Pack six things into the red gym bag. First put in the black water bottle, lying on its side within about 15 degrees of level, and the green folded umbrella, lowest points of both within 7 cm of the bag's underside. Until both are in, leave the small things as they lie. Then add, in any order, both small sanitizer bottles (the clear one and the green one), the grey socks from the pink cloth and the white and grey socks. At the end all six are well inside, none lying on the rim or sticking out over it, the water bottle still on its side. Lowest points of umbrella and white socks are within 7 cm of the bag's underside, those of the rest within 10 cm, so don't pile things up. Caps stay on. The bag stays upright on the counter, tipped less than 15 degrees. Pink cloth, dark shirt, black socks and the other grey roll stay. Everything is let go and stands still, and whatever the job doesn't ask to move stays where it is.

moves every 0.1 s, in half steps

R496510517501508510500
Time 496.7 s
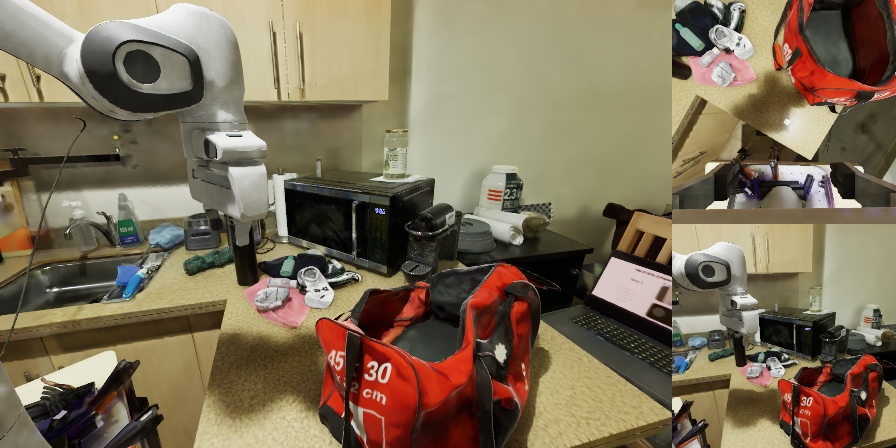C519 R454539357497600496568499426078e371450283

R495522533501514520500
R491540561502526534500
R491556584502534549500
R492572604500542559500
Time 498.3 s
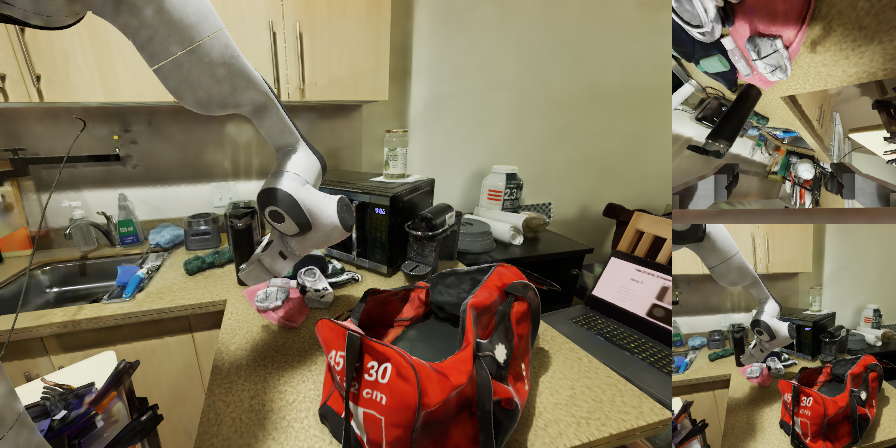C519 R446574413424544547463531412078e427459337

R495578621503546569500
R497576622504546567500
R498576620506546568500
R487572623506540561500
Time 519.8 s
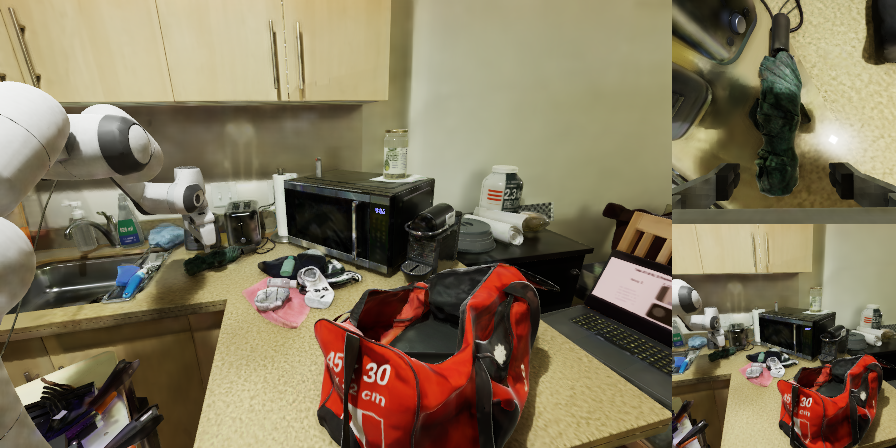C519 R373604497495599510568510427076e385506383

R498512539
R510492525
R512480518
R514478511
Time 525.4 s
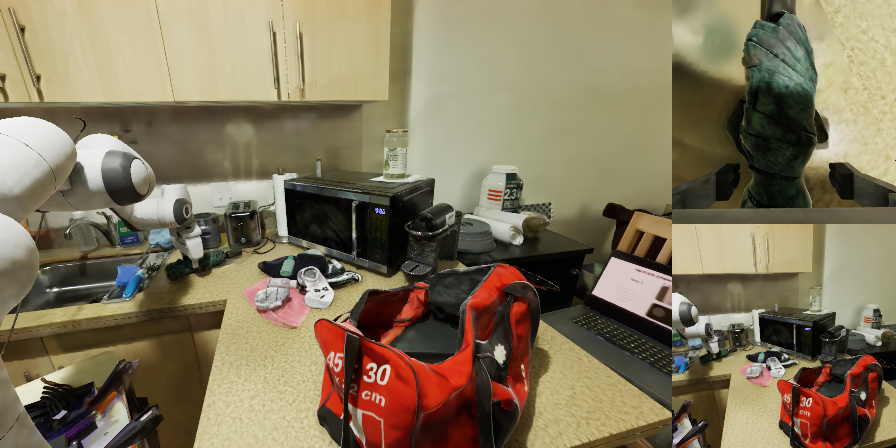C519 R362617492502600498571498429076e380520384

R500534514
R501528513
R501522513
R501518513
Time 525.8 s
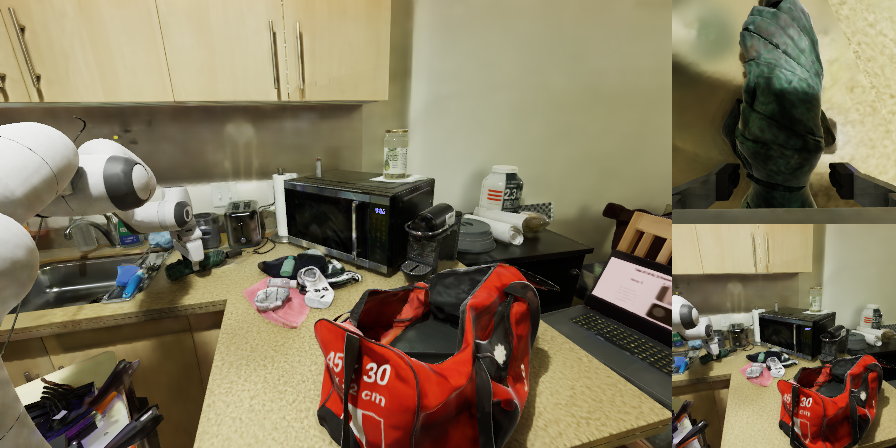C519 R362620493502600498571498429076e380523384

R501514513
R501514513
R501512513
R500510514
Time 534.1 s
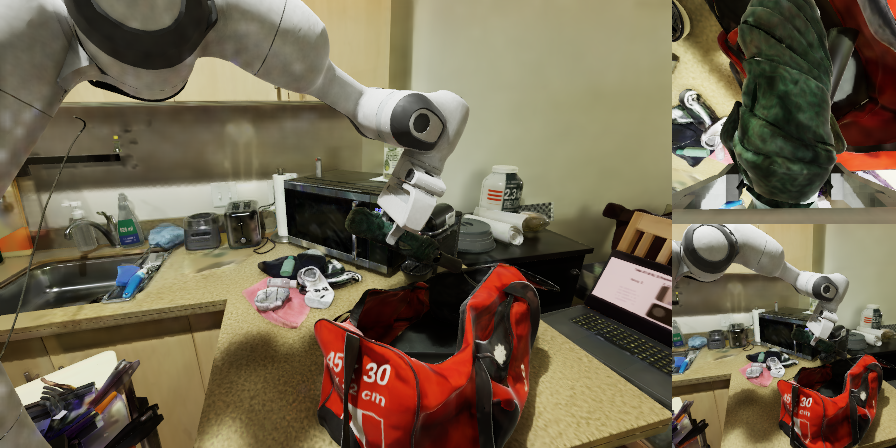C519 R522556395456590494509497400063e444474343

R497500498
hold
hold
R500496500
R500496500
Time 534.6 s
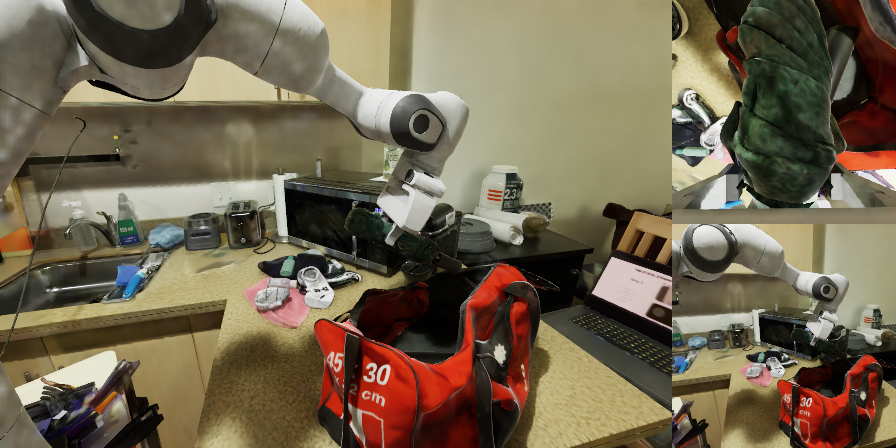C519 R521556394456590494509497400063e444474343

hold
hold
hold
hold
hold
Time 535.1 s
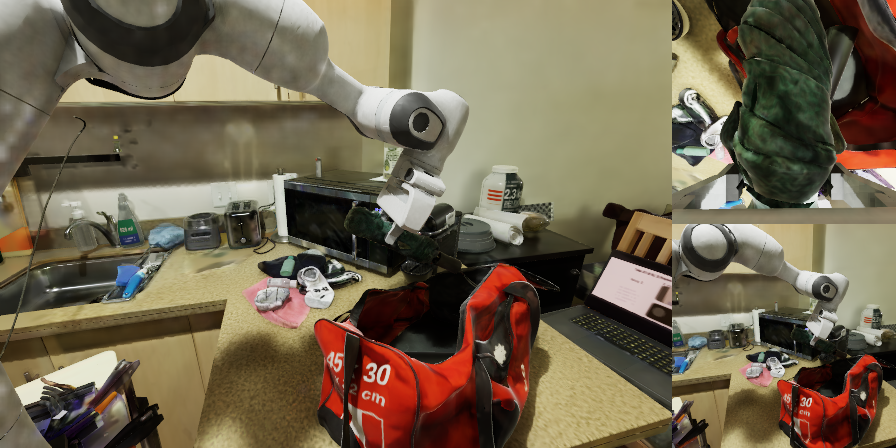C519 R521556394456590494509497400063e444474343

hold
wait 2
R503520499500500507490
R505542496499500513490
R512570489497502519490
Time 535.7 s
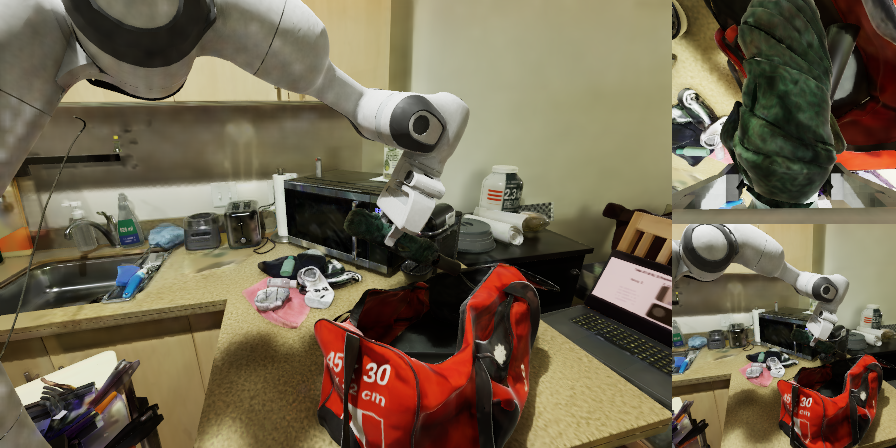C519 R521558394455589494508497400063e445475343

R521592483496504524490
R537604476496504524490
R551606473499506521490
R563594469500504514490
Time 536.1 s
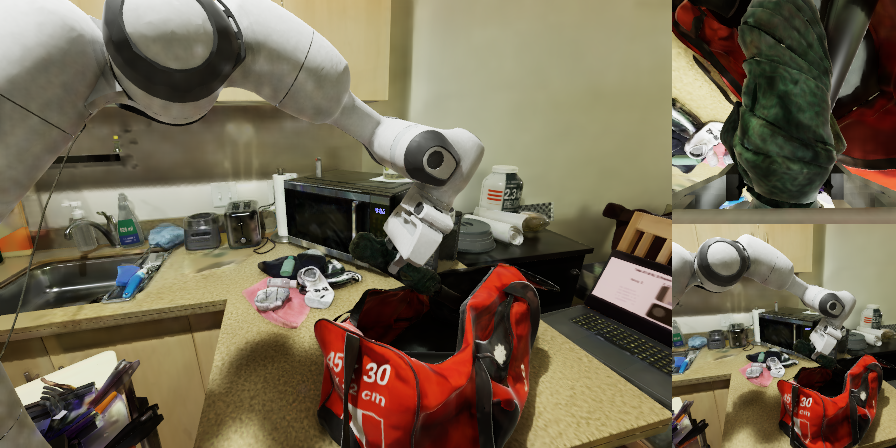C519 R524572389447584494504495400063e451483344

R568582468501504510490
R565572470502504501490
R559568476503502492490
R545572486506502483490
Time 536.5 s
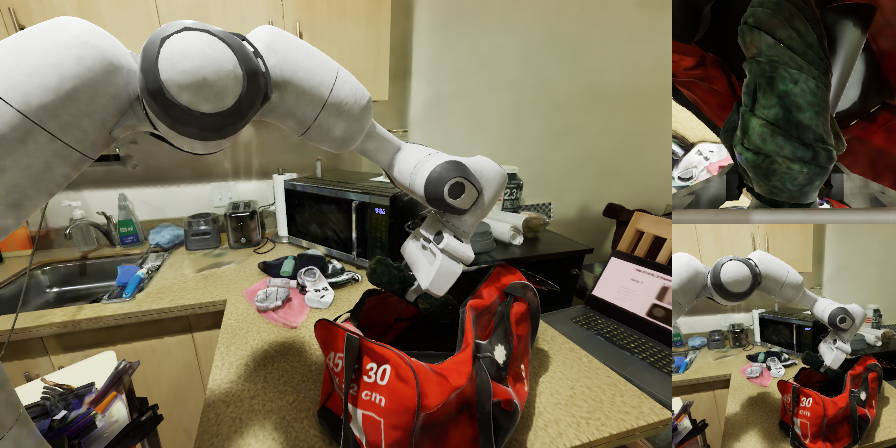C519 R532583383448585496499495400063e457492343

R533576493506502476490
R517578496507502474490
R504578498506502473490
R494570498506500473490
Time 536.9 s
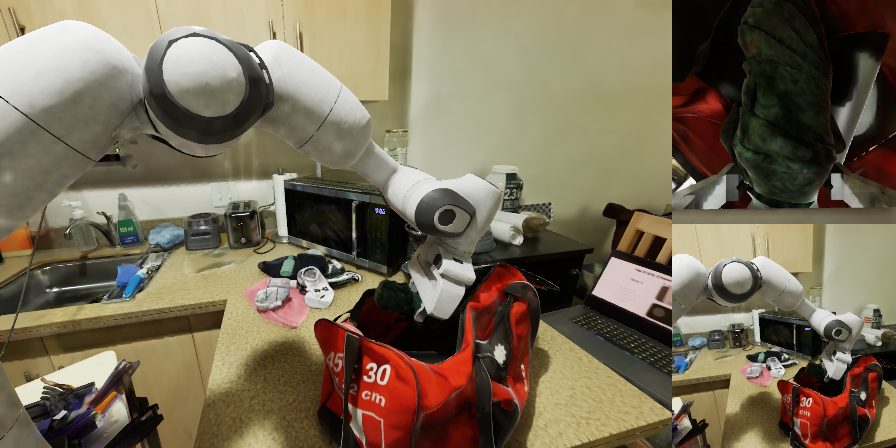C519 R537595383462592500495498400063e457492344

R488560497506500473490
R486550496506498476490
R487544494506498476490
R491542492505498477490
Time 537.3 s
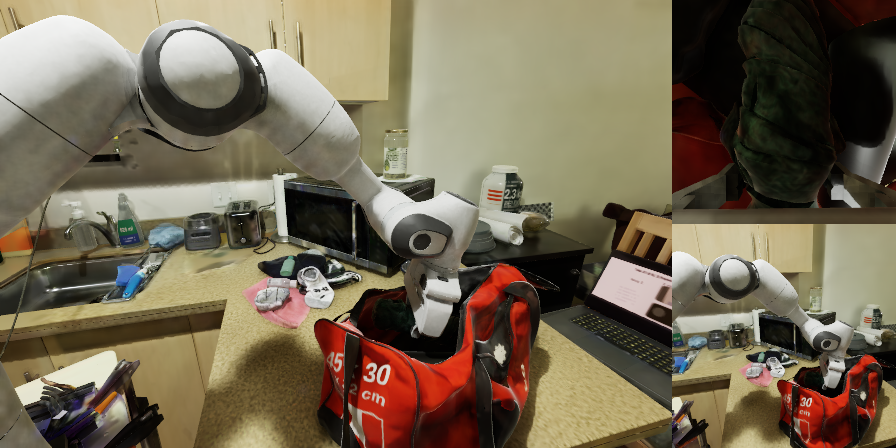C519 R536604384474597503494501400063e455490346

R493542493505498477490
R493540493504496479490
R494538494503496481490
R495532497503496485490
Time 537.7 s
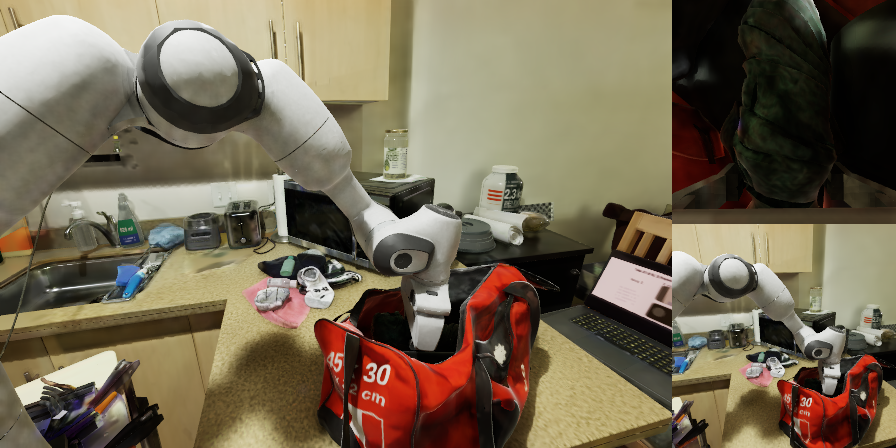C519 R536611383487599504493504400063e453490348

R496526500503496488490
R497516501503494492490
R499510502502494497490
R499506502503494499490
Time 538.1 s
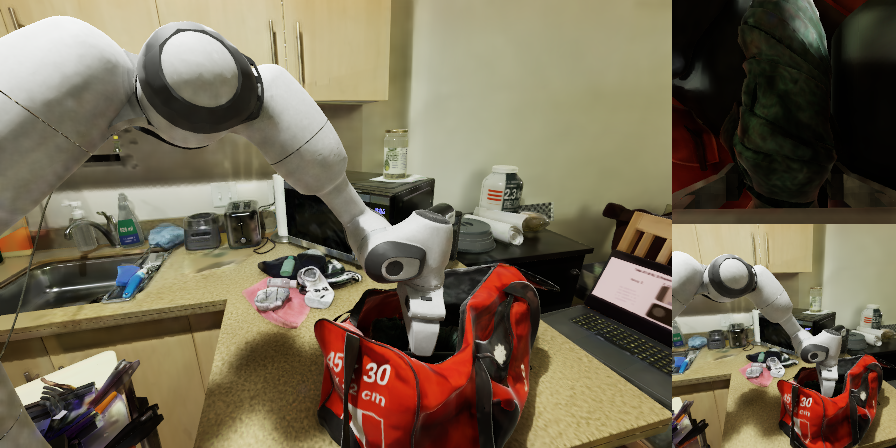C519 R535613382492600505493504400063e452490348

R499504502503494499490
R499504502503494499490
R499504502503494499490
R499504502502496501514
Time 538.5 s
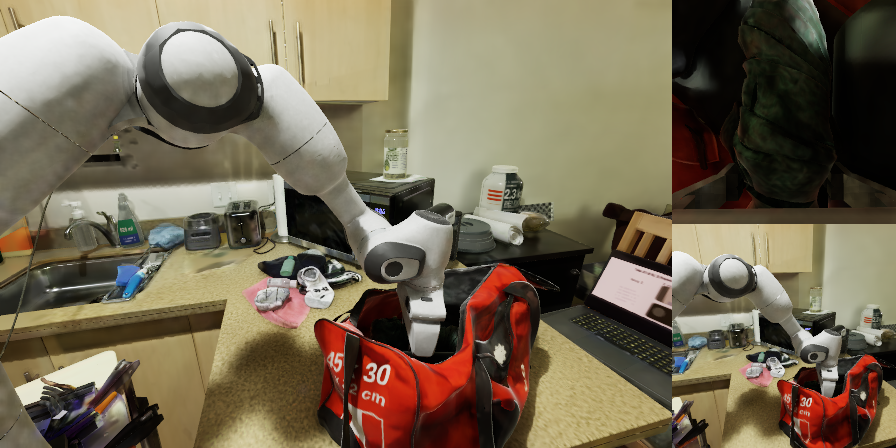C519 R535614383492600505494505400063e452490348

R499504502502498501509
R499502502500498500509
hold
R500504500
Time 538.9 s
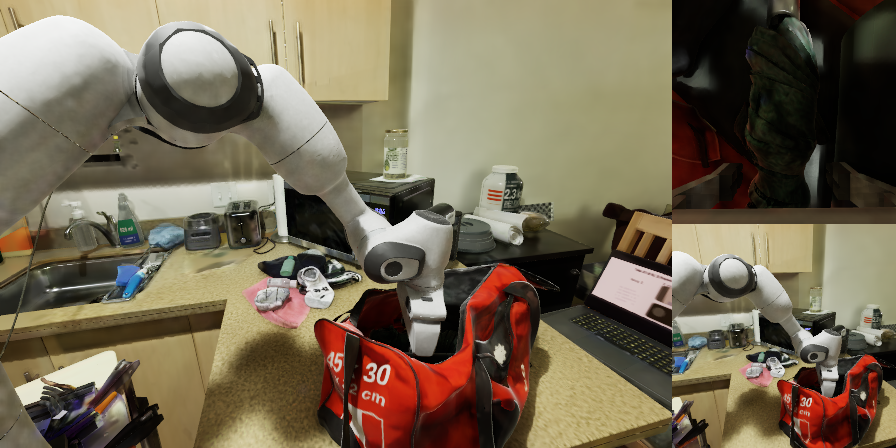C519 R535614383492599506495506400071e452490348

R500504500
R500504500
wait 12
R504472498
R507442497
R498402499499508497500
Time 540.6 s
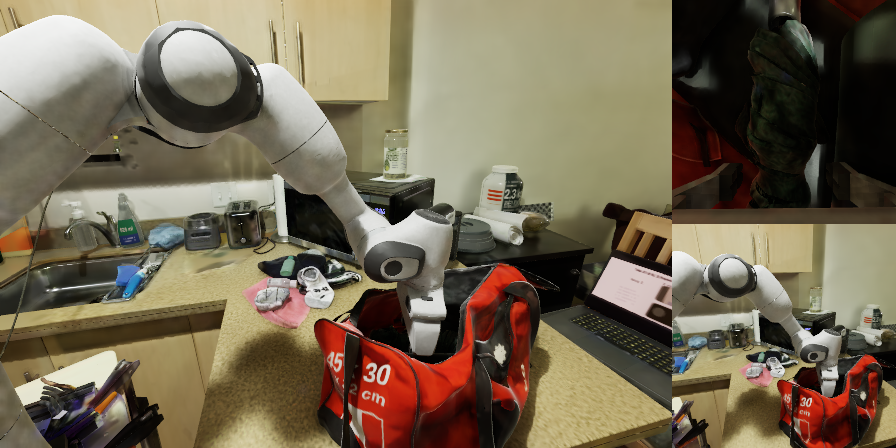C519 R536612383492600506495506400071e452488348

R490368501499514494500
R479336499497514493500
R469320497495512497500
R441332521496496500500
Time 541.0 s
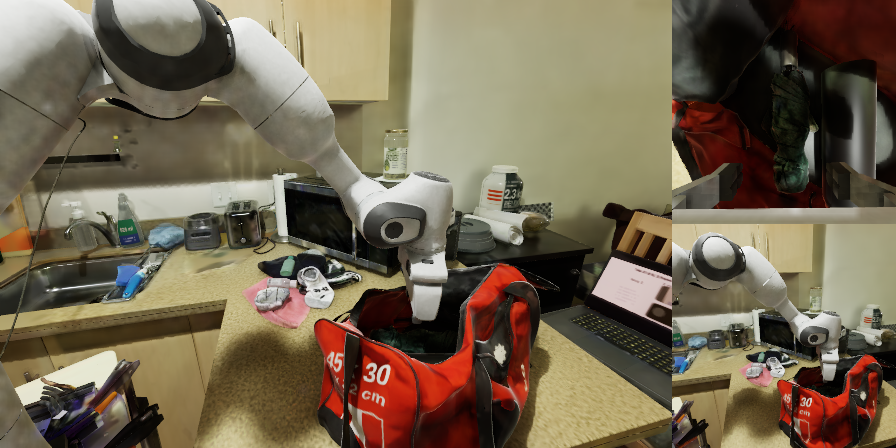C519 R537592386497600507492507401071e445478346

R418352545496480500500
R393404576496464500500
R376450599496452500500
R369486610496442500500
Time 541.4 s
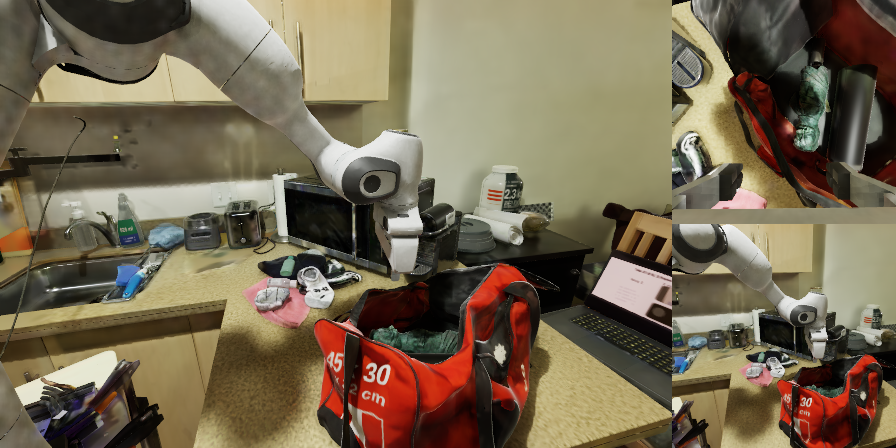C519 R523577400496600506510507401071e435468345

R371504614495434497500
R379508612496430495500
R388506611499428494500
R392508611499426494492
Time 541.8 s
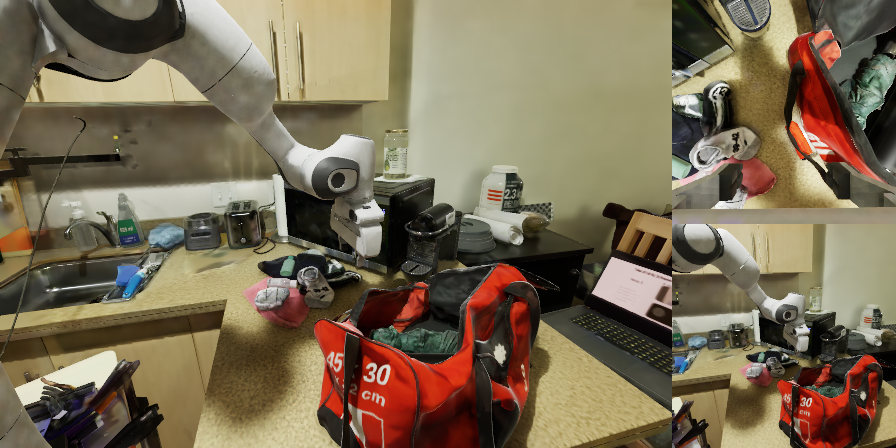C519 R503579420494600503544506410067e430468350

R397512614500424493492
R401516619500422493500
R407522625500422493500
R411524630498422492500
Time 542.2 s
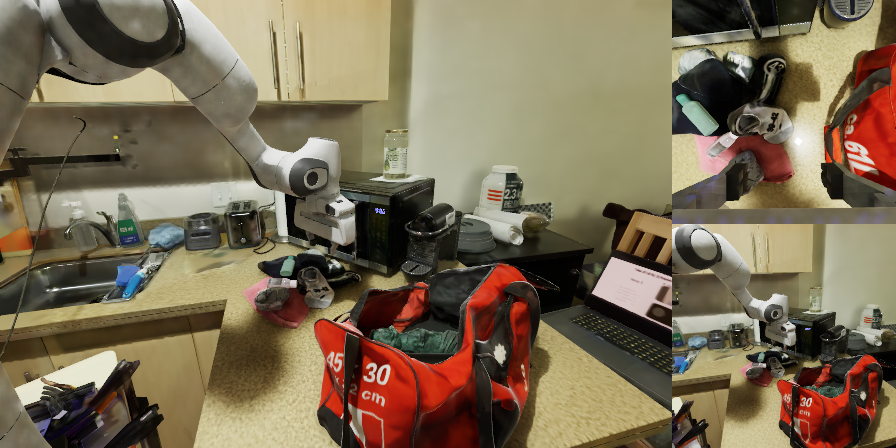C519 R484582438495600502576505435062e425470355

R413528634498422492500
R414530637500424493500
R414532637499424494500
R421538630499432494500
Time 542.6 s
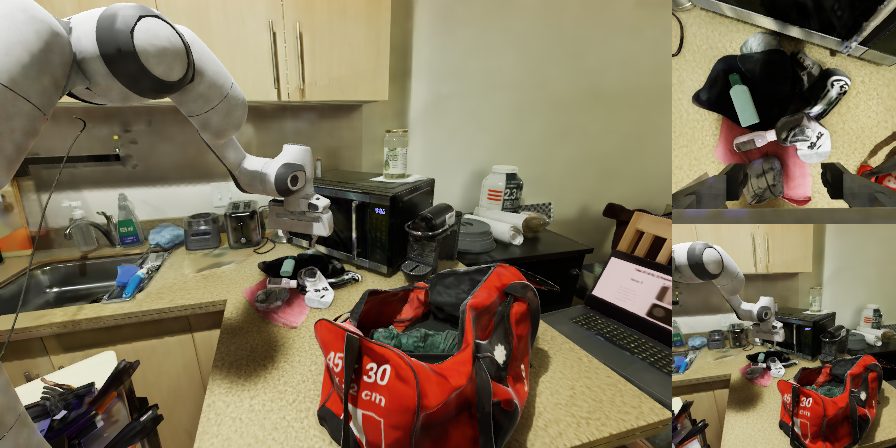C519 R467586457497600502595503469062e423478363

R428544622497440493500
R440556611497452493500
R448564602496462495500
R463564586498474496500
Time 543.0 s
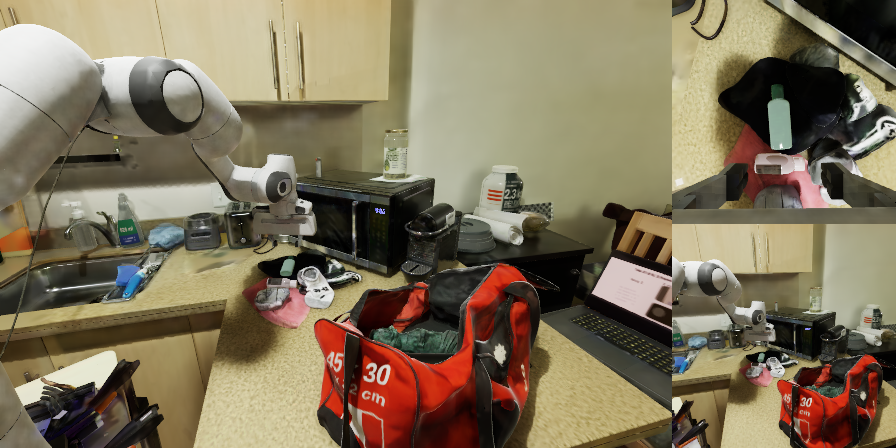C519 R454595472498600501600502493062e421489372

R476560570498484496500
R496538547499492497500
R508516529
R515496517
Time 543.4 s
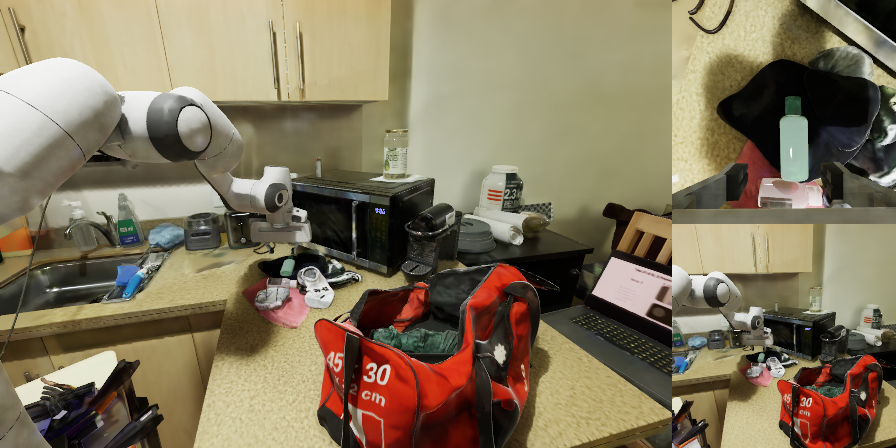C519 R450603478498600501600502497062e420498376

R516486513
R515484510
R515486507
R511492505
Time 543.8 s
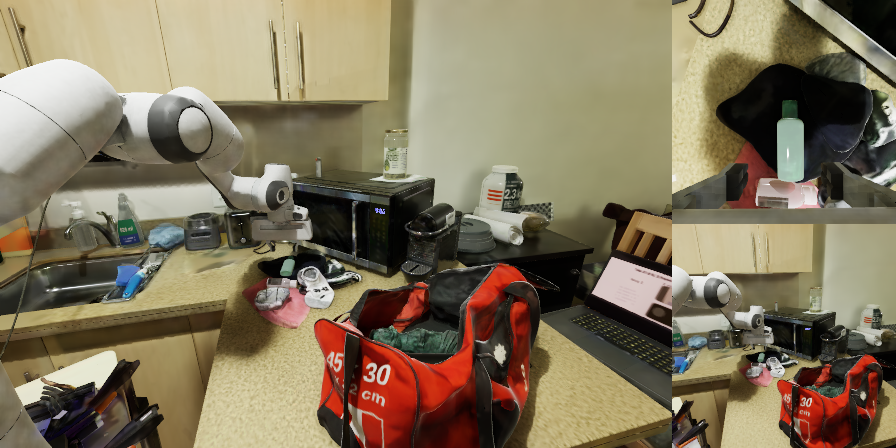C519 R451601479499600500600501498062e420498376

R508498503
hold
R499504502
R497504501
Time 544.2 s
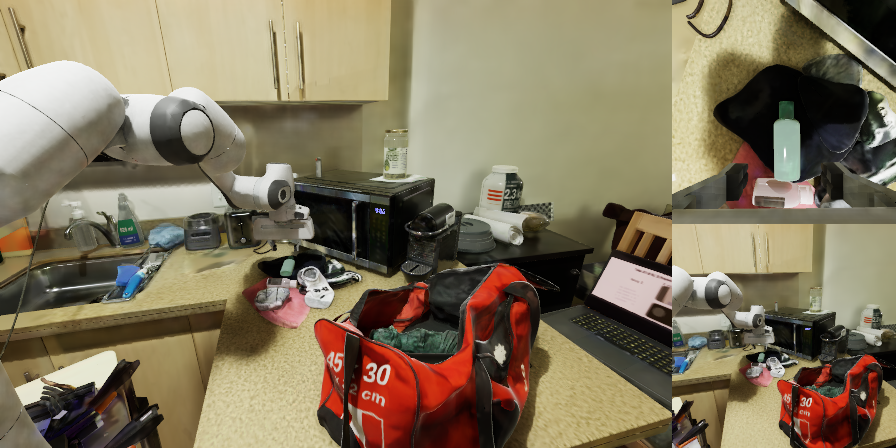C519 R453601479499600500600501498062e421499376

hold
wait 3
R501516498
R501534498
R504552498
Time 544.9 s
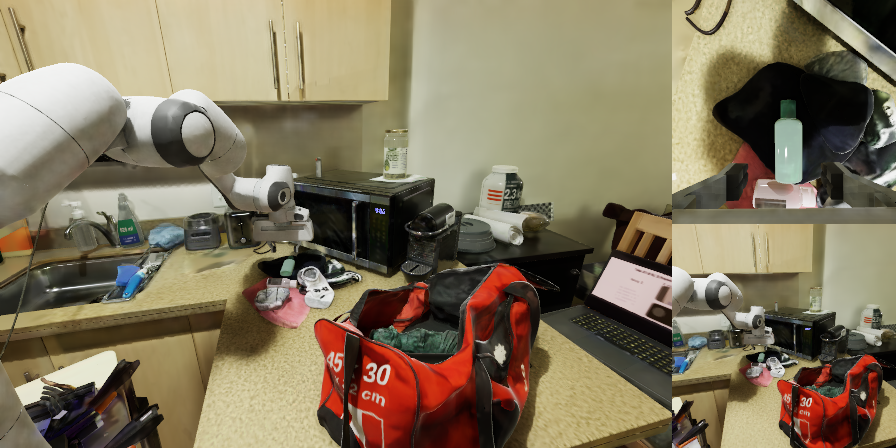C519 R452603479499600499600501498062e421501377

R504564500
R507570504
R508570505
R507564507
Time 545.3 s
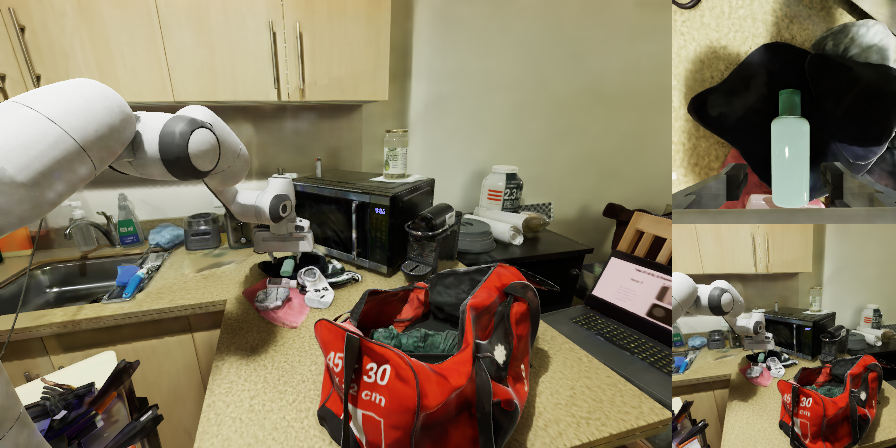C519 R452613478498600498600502498062e421506378

R509558508
R508538510
R508520510
R506506509
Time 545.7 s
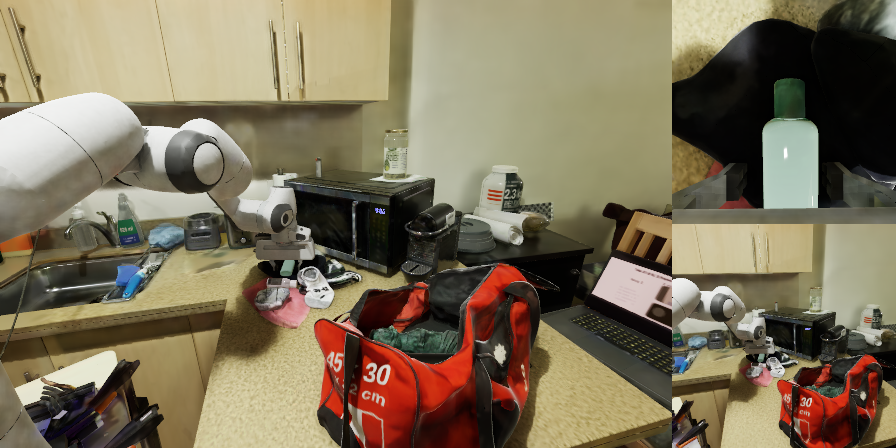C519 R453619478498600498600502498062e422511379

R506500509
R506498506
R504500505
R503502502502500497495
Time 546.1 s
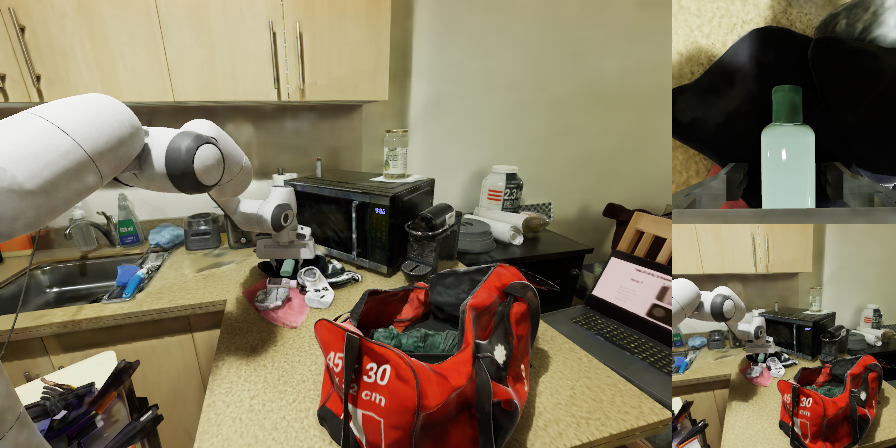C519 R453619479499600500600501498061e422511379

R502502501501500498495
R501502498501500498494
R501502498500500500494
R501502498500500500494
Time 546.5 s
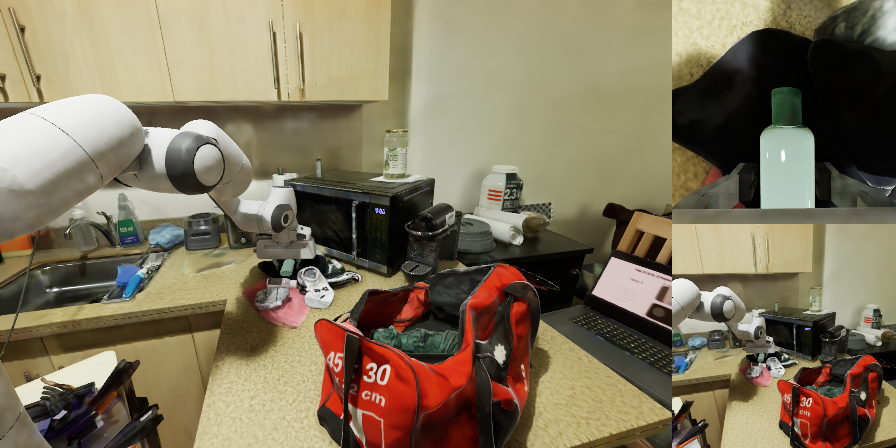C519 R453619479499600500600501498045e422512379

R501500498498500499494
R501500498498500499495
R501500498498500499494
R498500499500500500494
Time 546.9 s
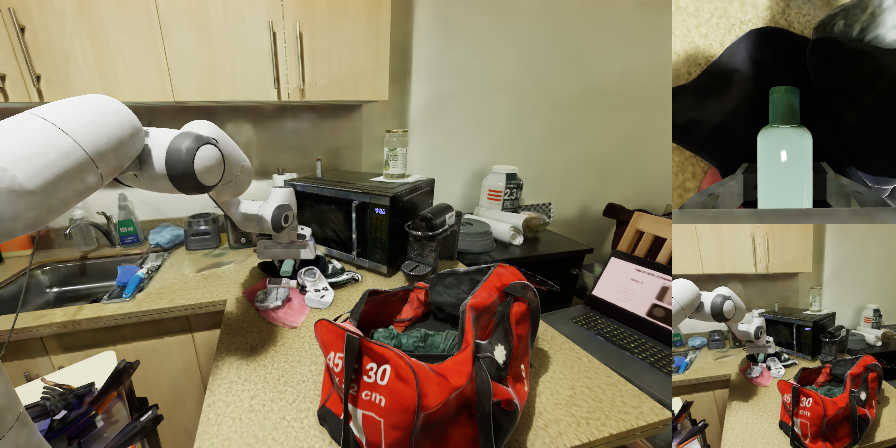C519 R453619479499600500600501498040e422512379

R498498499500500500495
R498498499500500500495
R500472496500500500507
R504444493
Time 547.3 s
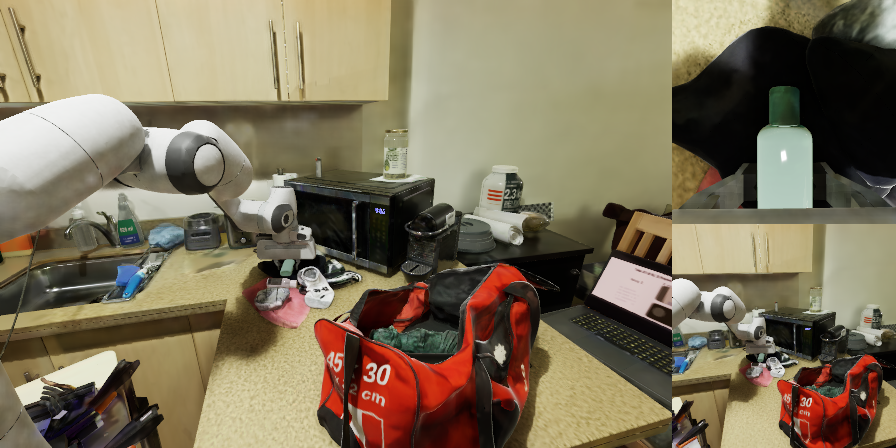C519 R453619479499600500600501498039e422512379

R508406488
R510374480
R507370471
R505378463495498504500
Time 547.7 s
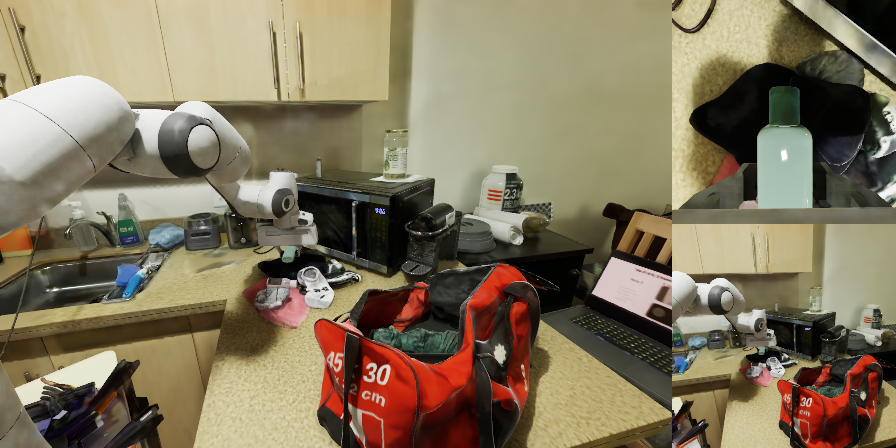C519 R456605481501600502600499498039e422504377

R499416461495498504500
R494454465495500504500
R489482469495500504500
R489496474495500504500
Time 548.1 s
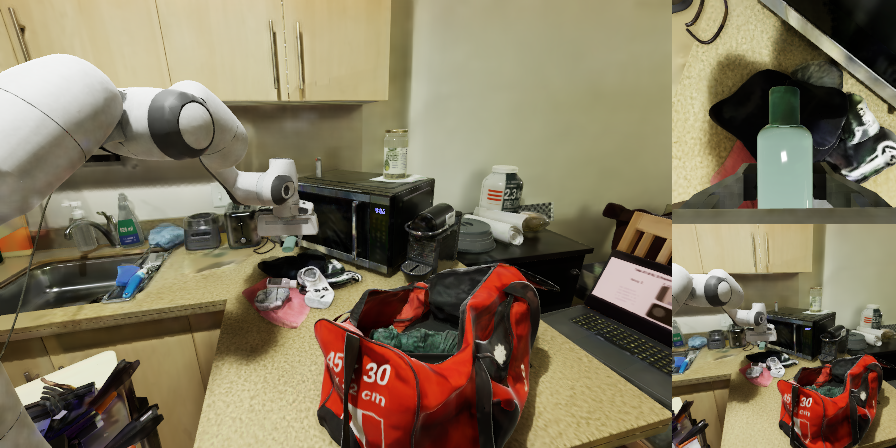C519 R457597479501600502600499498039e422497375

R490496479
R492490483
R493486486
R495486490
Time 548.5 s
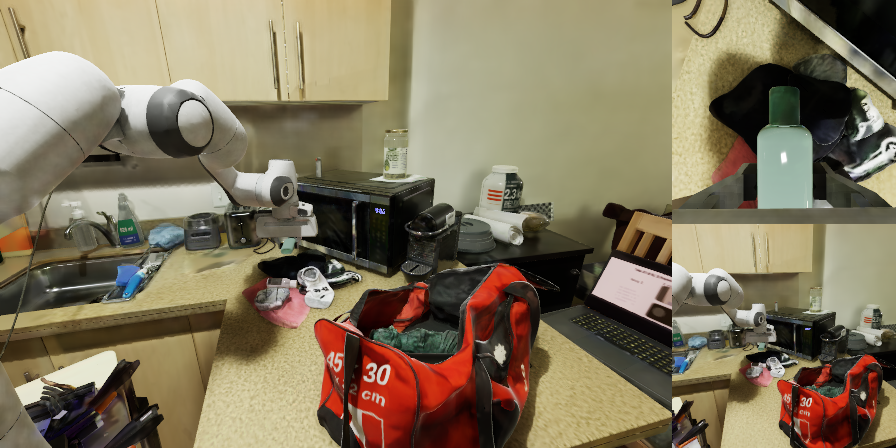C519 R456598477501600500600499498039e422496375

R495488492
R496494495
hold
R497504501
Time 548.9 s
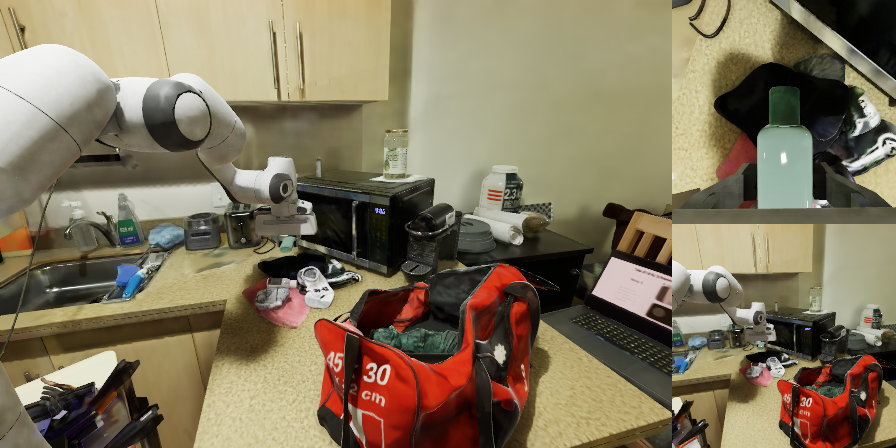C519 R456596476500600500600500498039e421494374

R498506503
R500504504
R501504506
R502504504
R502504504
R502504504
R501504506
R501504506
R501504506
R501504506
R501502506
R501502506
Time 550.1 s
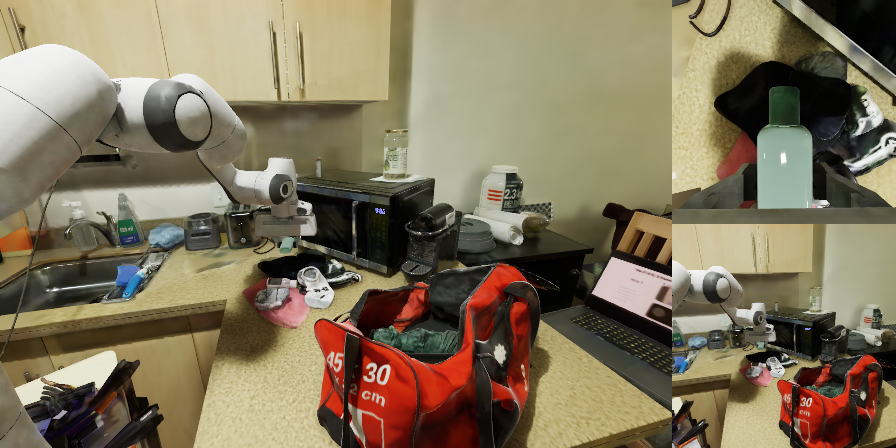C519 R456596476500600500600500498039e422494374

R501500506
R501500506
R500500504
hold
